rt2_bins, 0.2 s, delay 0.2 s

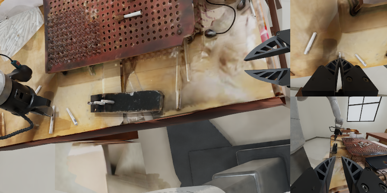R 225 -146 141, 12 97 -21, 99 -12 -1, 17. L 244 389 16, -24 5 -97, -21 -98 0, 5. Camera 110 -236 709, 16 45 -88, -13 -88 -47

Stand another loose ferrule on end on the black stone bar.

0 128 128 128 128 128 128 204 133 125 145 122 105 128 249
